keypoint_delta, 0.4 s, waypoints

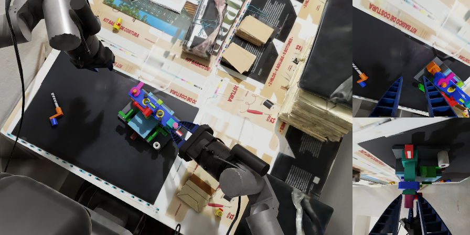R 1 844 154, -57 60 56, -68 3 -73, 30. L -231 808 332, 8 100 -1, 100 -8 5, 39. Camera 971, 0 98 22, 100 0 0

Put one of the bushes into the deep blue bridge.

R512485491504501503498502496 L541518515507495529516499538
